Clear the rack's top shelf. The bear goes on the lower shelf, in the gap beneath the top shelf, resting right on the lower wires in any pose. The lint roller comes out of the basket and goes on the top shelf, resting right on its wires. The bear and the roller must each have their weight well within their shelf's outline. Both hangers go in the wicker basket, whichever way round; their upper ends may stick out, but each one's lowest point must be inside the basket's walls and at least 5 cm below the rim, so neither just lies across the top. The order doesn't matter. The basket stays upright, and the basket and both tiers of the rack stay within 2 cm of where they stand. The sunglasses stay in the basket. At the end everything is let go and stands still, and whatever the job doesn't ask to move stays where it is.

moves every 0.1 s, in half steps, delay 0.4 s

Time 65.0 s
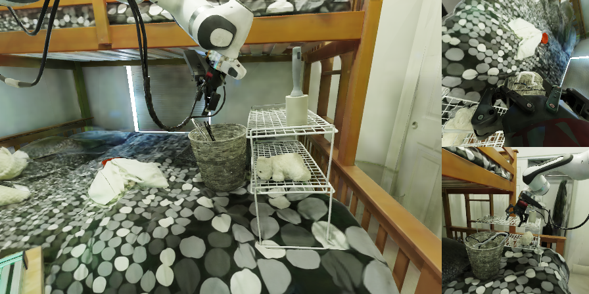C518 R481531449460584537469450581088e425463337

hold
hold
hold
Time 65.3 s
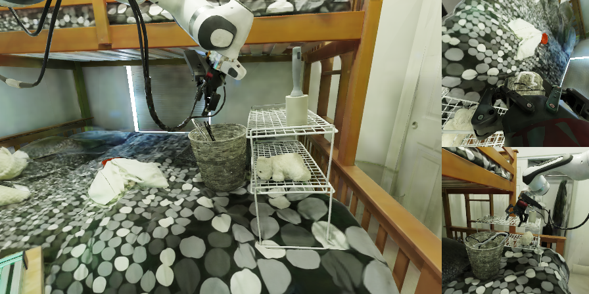C518 R481531449460584537469450581088e425464337

done
